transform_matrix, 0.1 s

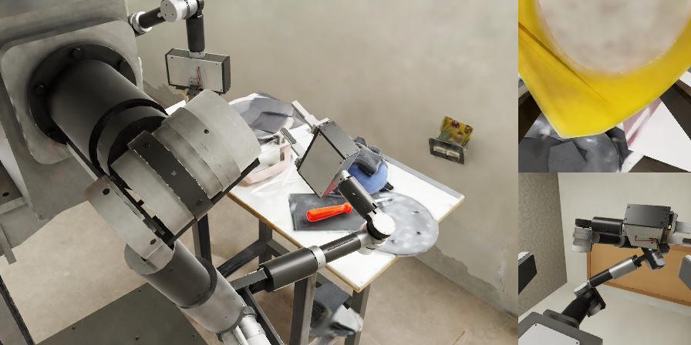R 451 -73 237, 0 93 37, 1 37 -93, 82. L 410 228 129, -1 0 -100, -56 83 1, 62. Camera -158 -720 795, 49 61 -62, 78 -63 0
right matrix: 1.000 0.009 -0.004 0.451 0.000 0.374 0.927 -0.073 0.010 -0.927 0.374 0.237; gripper: 0.082
left matrix: -0.826 -0.564 -0.012 0.410 -0.564 0.826 0.001 0.228 0.009 0.007 -1.000 0.129; gripper: 0.062

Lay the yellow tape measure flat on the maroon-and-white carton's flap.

right matrix: 1.000 0.008 -0.007 0.450 0.004 0.370 0.929 -0.070 0.011 -0.929 0.370 0.236
left matrix: -0.831 -0.556 -0.010 0.408 -0.556 0.831 -0.005 0.226 0.011 0.001 -1.000 0.118; gripper: 0.020
